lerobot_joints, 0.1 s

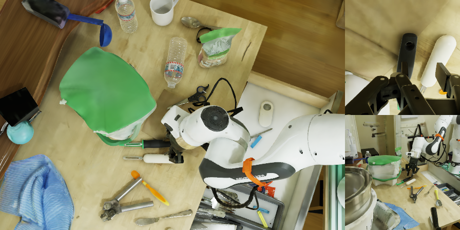R joints -9 19 3 -119 14 158 -30, 671 -63 48, 36 8 -93, -20 98 0, 43. Camera 614 158 1310, 4 -25 -97, -99 -11 -1
{"j1.pos": -9.4, "j2.pos": 19.0, "j3.pos": 3.4, "j4.pos": -119.0, "j5.pos": 13.9, "j6.pos": 158.4, "j7.pos": -30.5, "grip.pos": 49}

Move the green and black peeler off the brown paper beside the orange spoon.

{"j1.pos": -12.6, "j2.pos": 19.5, "j3.pos": 5.8, "j4.pos": -119.2, "j5.pos": 17.6, "j6.pos": 160.8, "j7.pos": -35.7, "grip.pos": 48}
